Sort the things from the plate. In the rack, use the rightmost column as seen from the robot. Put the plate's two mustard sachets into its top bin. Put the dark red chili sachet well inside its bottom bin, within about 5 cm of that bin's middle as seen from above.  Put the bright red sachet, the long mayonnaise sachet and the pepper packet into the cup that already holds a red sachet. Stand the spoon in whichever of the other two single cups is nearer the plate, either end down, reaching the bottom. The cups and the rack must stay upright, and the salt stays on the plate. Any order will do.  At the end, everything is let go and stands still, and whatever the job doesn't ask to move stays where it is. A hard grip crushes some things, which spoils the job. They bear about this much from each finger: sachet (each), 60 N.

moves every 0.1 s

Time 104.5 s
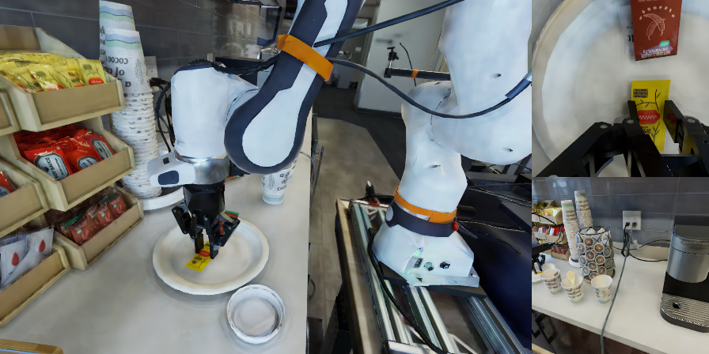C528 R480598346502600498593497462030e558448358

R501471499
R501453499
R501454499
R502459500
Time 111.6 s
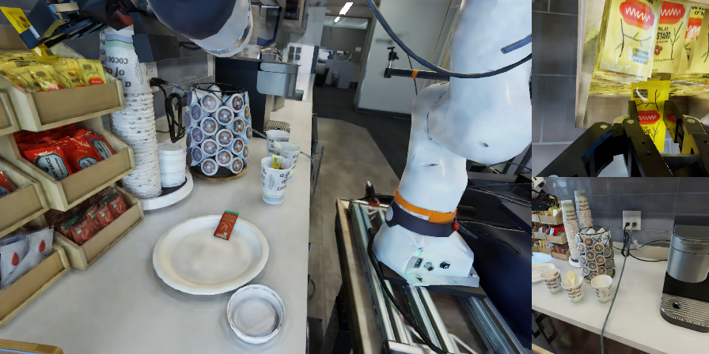C528 R413508360412547500499500400030e569444361

hold
hold
R501500500500500500515
R501500500500500500515
R501500500500500500515
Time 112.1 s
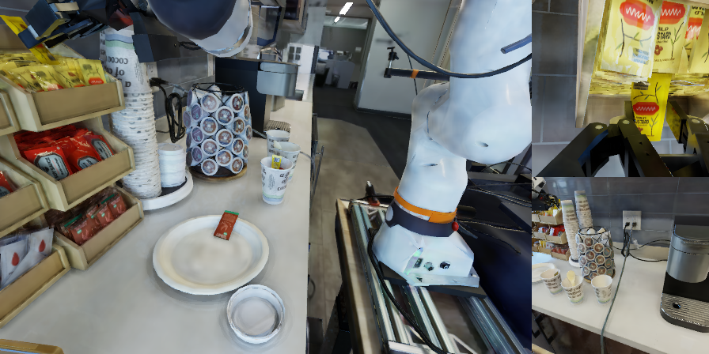C528 R413508360412547500499500400041e569444361

R501500500500500500509
hold
hold
hold
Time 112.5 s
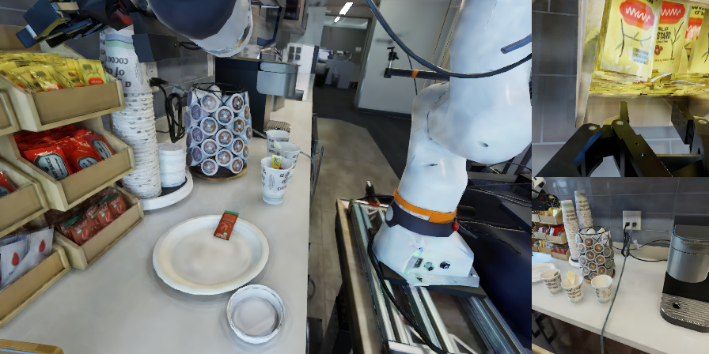C528 R413508360412547500499500400045e570444361

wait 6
R516498500
R531495500
R533495501
R543495503
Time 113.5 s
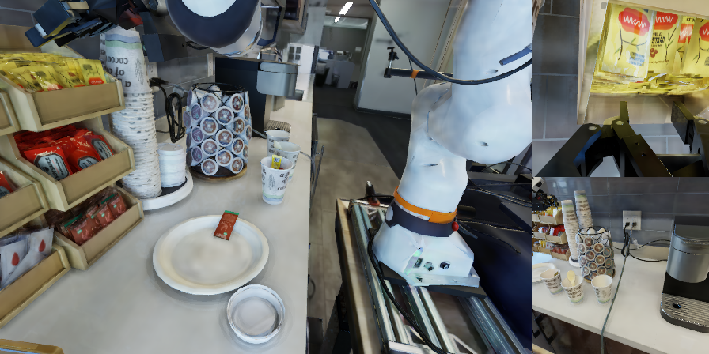C528 R418507360411546500500500400045e574443361

R549495501500500498500
R548496500
R551505501500499491507
R552514503500498485507
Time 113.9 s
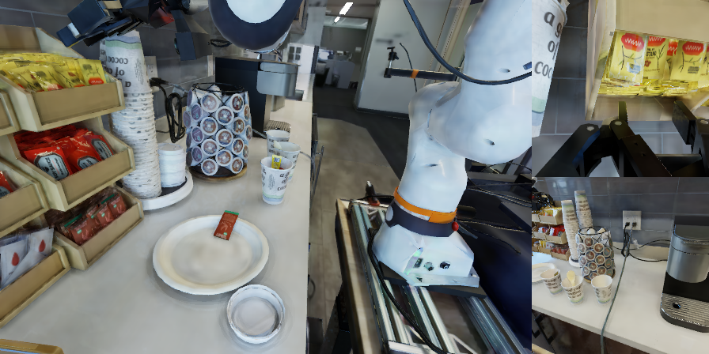C528 R429507361413549501500501400050e585441361

R543514503500498485505
R540518505500496482500
R537524505501495478500
R538530506502493475500
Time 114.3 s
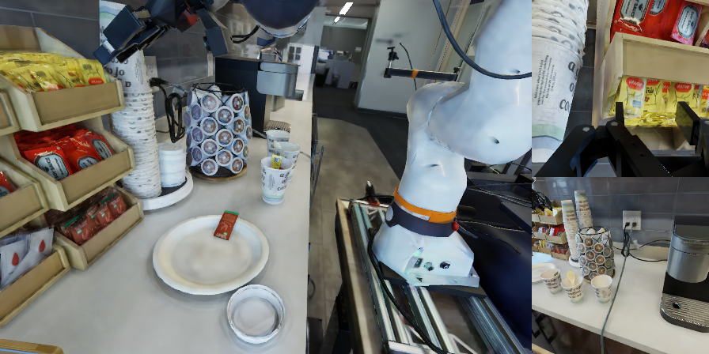C528 R440513363424565499502501400053e595441361

R538531506502492474500
R537532506503490475500
R535533505503488476500
R526524502502489482500
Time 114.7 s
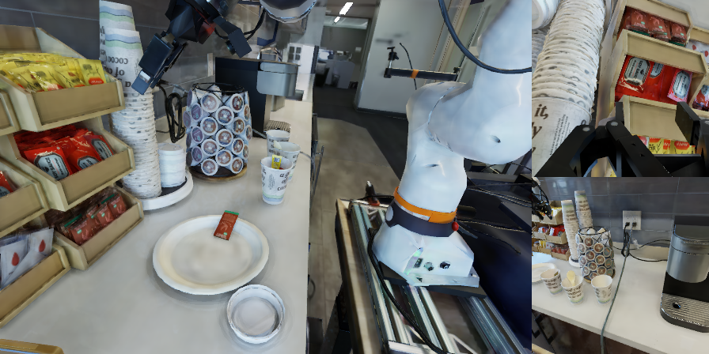C528 R451524366442581497509502400053e599441363

R524525502502487485500
R525527501502484486500
R522524500501484488500
R523529500501482489500
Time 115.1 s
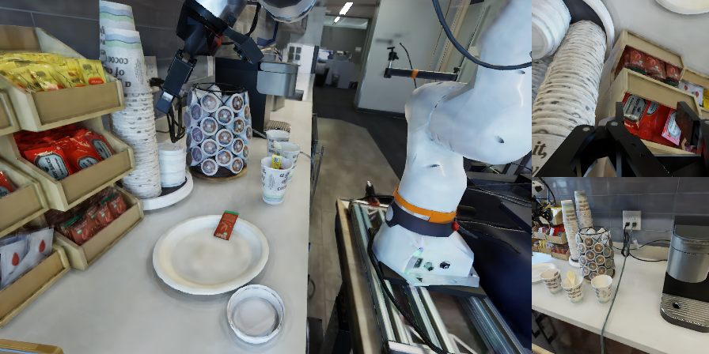C528 R457532369454588494520504402053e599441364

R525533499501479490500
R520529497500482492500
R521532497500479493500
R522535496500476494500
